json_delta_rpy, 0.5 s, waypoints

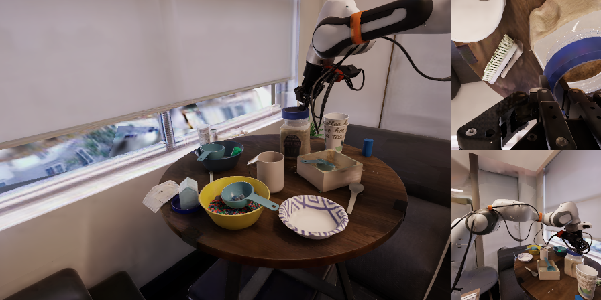R 743 -194 179, 32 -7 -94, 20 98 -1, 12. Camera 292 620 400, 69 -62 -38, -69 -72 -8

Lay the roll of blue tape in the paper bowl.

{"arm": {"position": {"x": -1.8, "y": 6.1, "z": 35.8}, "rotation": {"roll": 0.0, "pitch": -0.2, "yaw": -0.1}, "grip": 0.00}}
